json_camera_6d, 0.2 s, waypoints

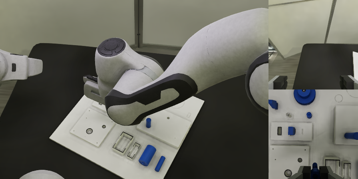R -55 68 1022, 0 60 80, 89 37 -28, 12. L -359 -79 1005, 7 -13 99, 100 7 -6, 75. Camera 955, 0 -61 -79
{"right": {"position": [-0.055, 0.068, 1.022], "rotation": [0.462, -0.708, 0.534, 0.887, 0.369, -0.279], "gripper": 0.012}, "left": {"position": [-0.359, -0.079, 1.005], "rotation": [0.065, -0.989, -0.130, 0.996, 0.073, -0.059], "gripper": 0.075}}

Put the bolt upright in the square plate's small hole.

{"right": {"position": [-0.090, 0.076, 1.041], "rotation": [0.488, -0.687, 0.538, 0.873, 0.385, -0.300], "gripper": 0.000}, "left": {"position": [-0.359, -0.079, 1.004], "rotation": [0.066, -0.990, -0.128, 0.996, 0.074, -0.059], "gripper": 0.078}}
